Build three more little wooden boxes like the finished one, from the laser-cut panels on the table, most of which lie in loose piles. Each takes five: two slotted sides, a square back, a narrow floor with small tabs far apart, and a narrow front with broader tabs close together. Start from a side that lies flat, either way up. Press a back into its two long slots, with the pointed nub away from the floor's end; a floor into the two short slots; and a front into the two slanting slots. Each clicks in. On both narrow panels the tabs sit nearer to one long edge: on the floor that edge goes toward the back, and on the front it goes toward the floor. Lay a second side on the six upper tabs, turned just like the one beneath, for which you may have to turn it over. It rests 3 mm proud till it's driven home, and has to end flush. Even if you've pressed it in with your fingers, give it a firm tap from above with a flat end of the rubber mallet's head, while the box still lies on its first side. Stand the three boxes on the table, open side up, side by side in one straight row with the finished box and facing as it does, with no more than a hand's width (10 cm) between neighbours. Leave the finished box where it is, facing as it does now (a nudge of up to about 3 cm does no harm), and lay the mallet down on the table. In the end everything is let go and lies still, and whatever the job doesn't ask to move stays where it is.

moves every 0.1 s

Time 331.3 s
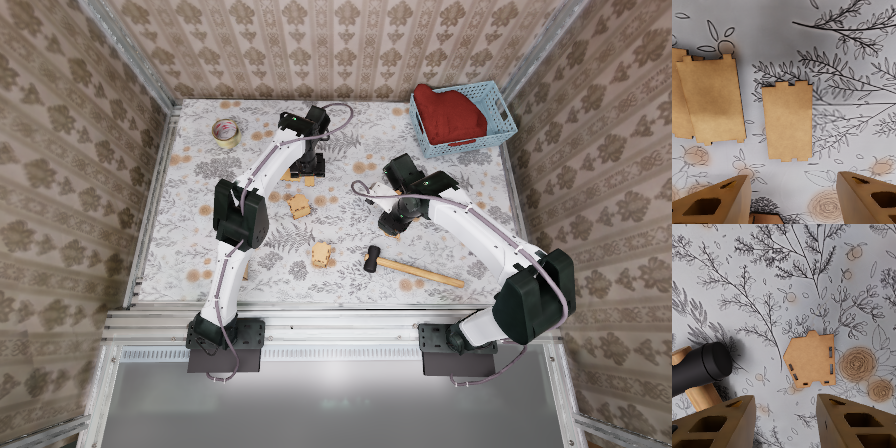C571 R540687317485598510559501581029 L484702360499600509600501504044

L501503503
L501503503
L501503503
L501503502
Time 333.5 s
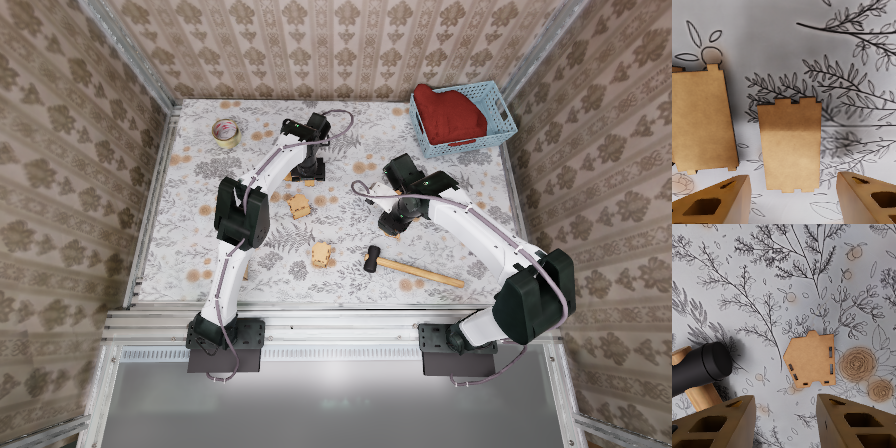C571 R540687318485598510559501581029 L483710360498600509600502504044

L498503504504500500500
L499497503504500499500
L498496501
L498496500
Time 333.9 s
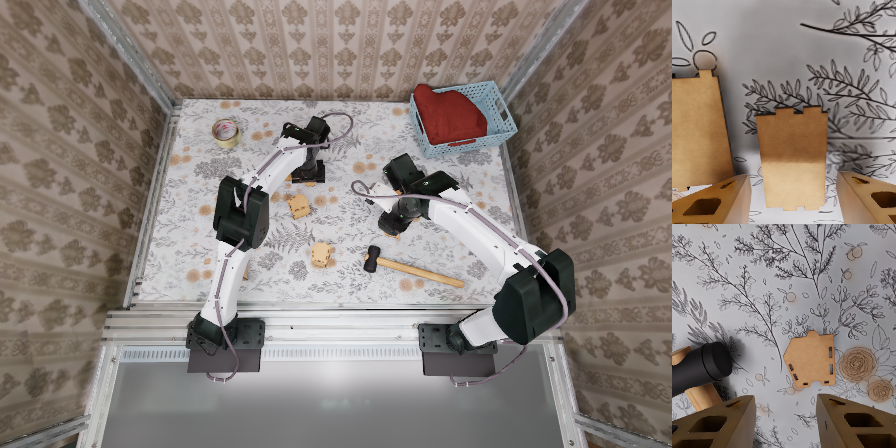C571 R540687318485598510559501581029 L483711361498599511600501504044

L498496500
L498497500
L498499500
L498499500
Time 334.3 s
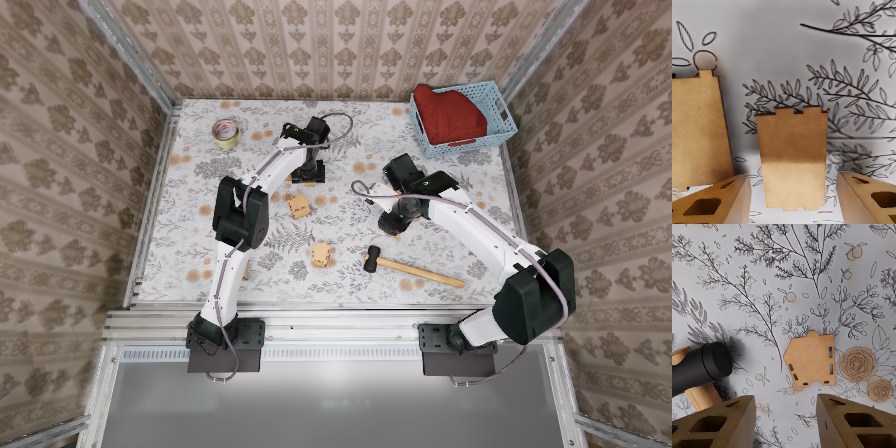C571 R540687318485598510559501581029 L483711361499599512600501504044

L498500500
L498500499
L498501499
L498501500
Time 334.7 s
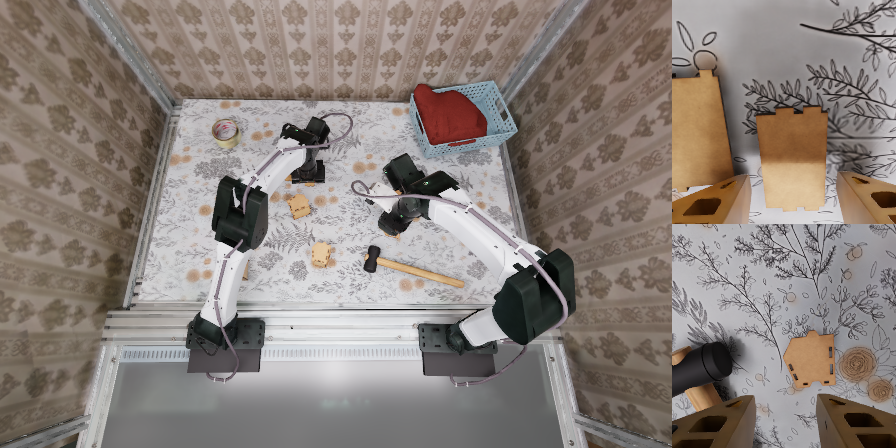C571 R540687318485598510559501581029 L483711361499599512600501504044

L498502500
L498502499
L498503499
L497504499499500501500
L497506498
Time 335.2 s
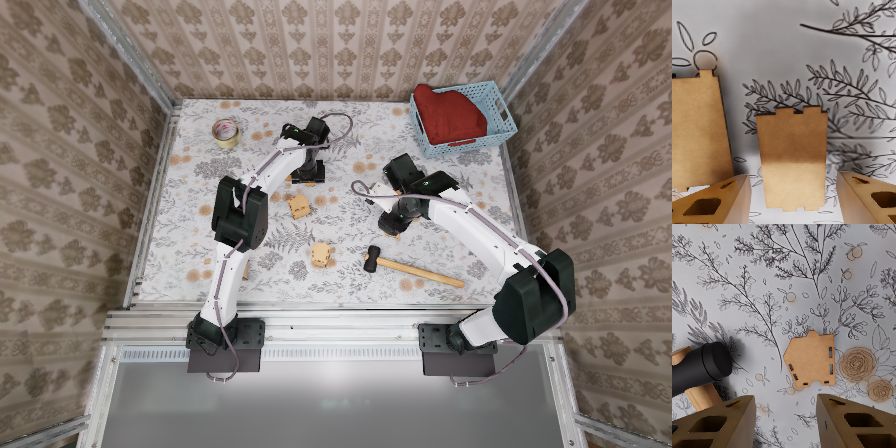C571 R540687318485598510559501581029 L483711361499599512600501504044

L497506498
L497506498
L497506498
L497506498
L497505498
L497506498
L497506498
L497506498
L497505498499500501476
L497506498499500501476
L496505497498500502488
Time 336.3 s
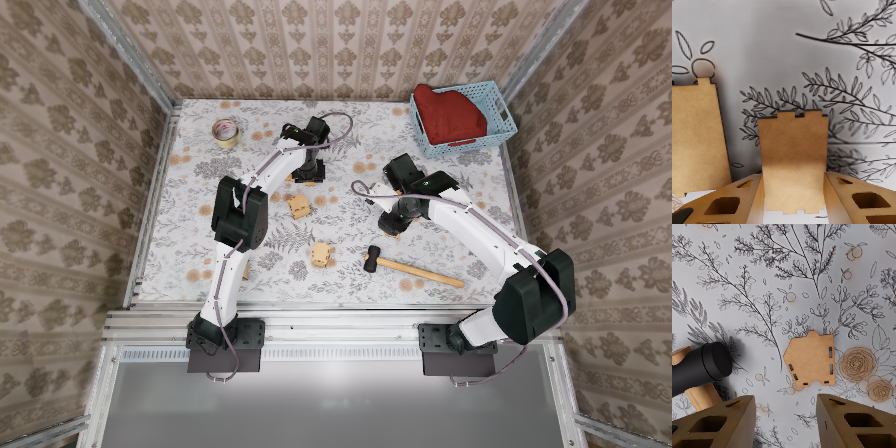C571 R540687318485598510559501581029 L483711361500599514600500504030

L496505496498500502491
L496505495497500502491
L496505495498500502491
L497505496
L497505496
L497505496
L497505496
L497505496
L497505496
L497505496
L497505496
R491494499496514509500 L498484498
R482488497493528519500 L500464499
R475480496490537526500 L507459497498508498490
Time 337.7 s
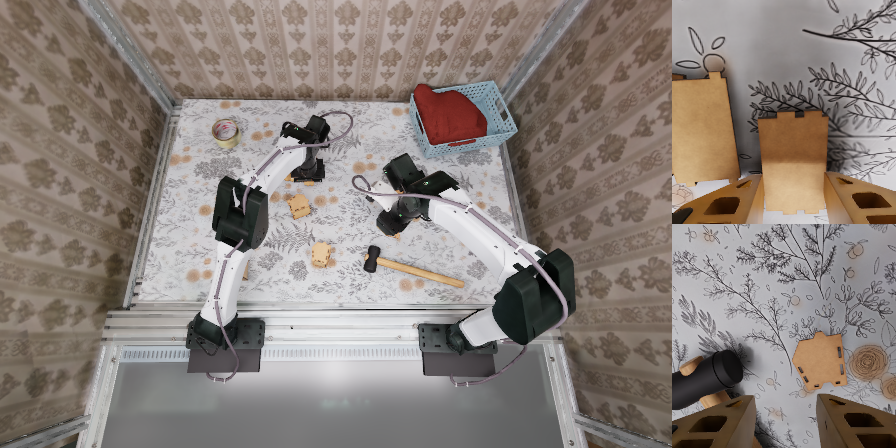C571 R538687317480598509569507572029 L483708362498599513600501504030

R471472495488541530500 L516459495498516493490
R472465493486542532500 L519469487497522490490
R473460492485542534500 L523469483498525488490
R474460490482540534500 L526466483500526485490
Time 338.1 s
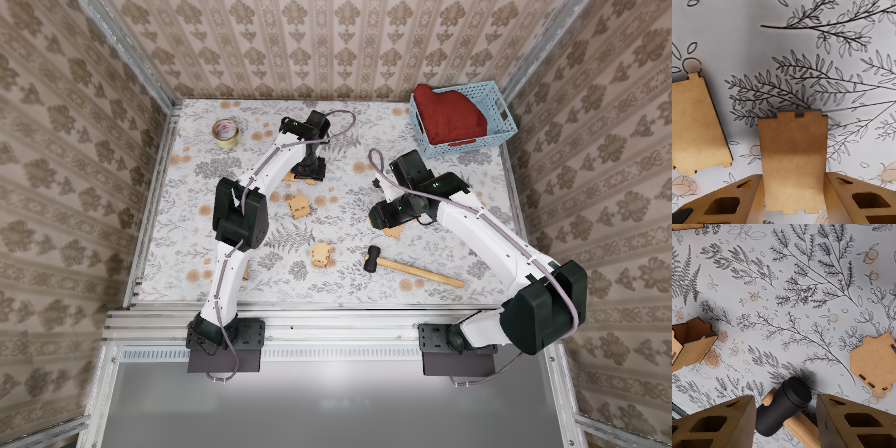C571 R531679316460591510586534537029 L485706359503600508599498487030

R474460489479538534500 L527462482502527484490
R475462490479533532500 L529458486505527482490
R477464490480529530500 L531457488507528481490
R480472490484521525500 L533458488508528480490
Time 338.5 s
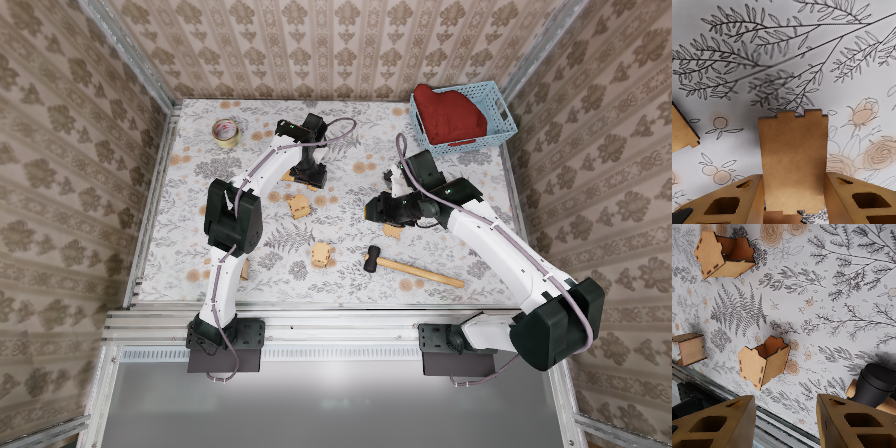C571 R525671314442581511581559499029 L488703353513599503593489466030

R482479491488515520500 L533460487508528480490
R487485493493509514500 L534461485509528479490
R490487495497505510500 L534460485510528479490
R494488496500502508500 L534459484511529479490
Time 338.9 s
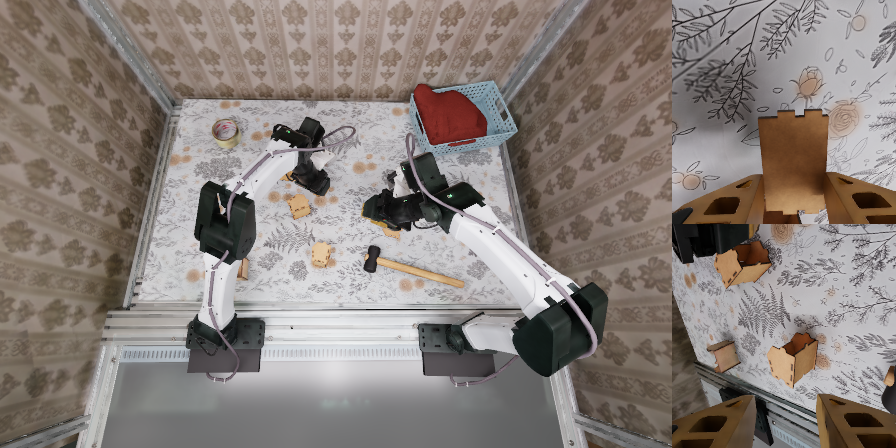C571 R523670314436576511575565484029 L491701348525597500581479446030

R495488496501500507500 L535457484512529478490
R495488495502499506500 L534458483512528478490
R496488495502499506500 L533458482512528478490
R497490496502499505500 L532458481513528477490
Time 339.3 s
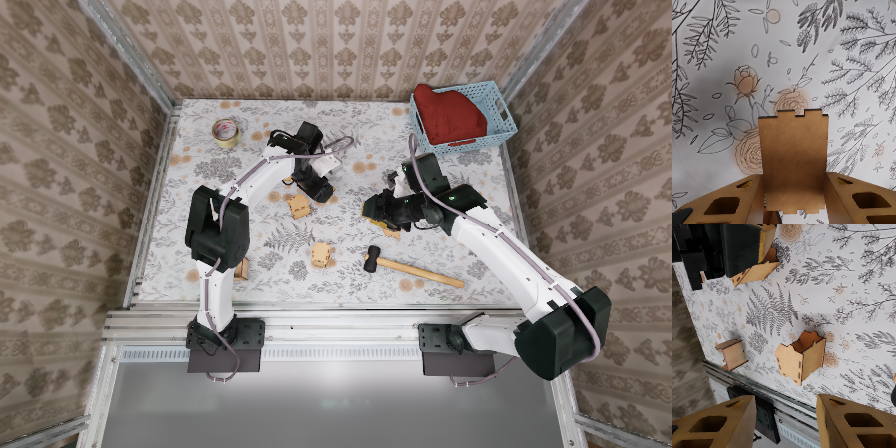C571 R522668313434574512572567484029 L496699342537593498564473428030

R497494498501499503500 L531458480513528477490
R498498499 L530457479514528477490
L531457479515527476490
L530457477515527476490
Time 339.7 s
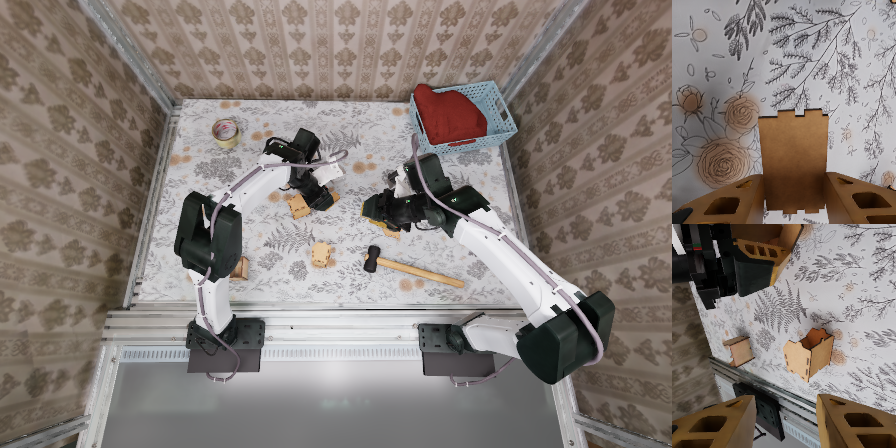C571 R522666313432572512571569485029 L499696335548588495542472414030

L529457477515527476490
L528457478516527475490
L527457476517526475490
L525457475517526475490
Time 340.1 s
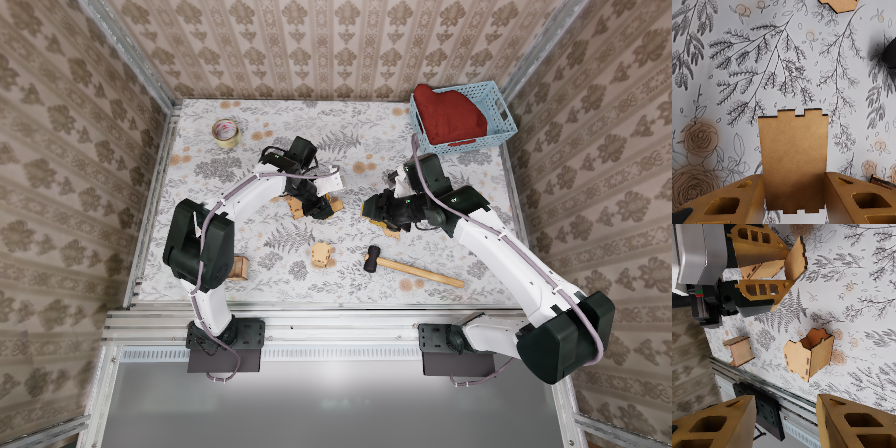C571 R522666313432572512570569485029 L501694328557581491520476405030

L525456474517526475490
L523457475517524475490
L521459474516523476490
L519461476514521477490
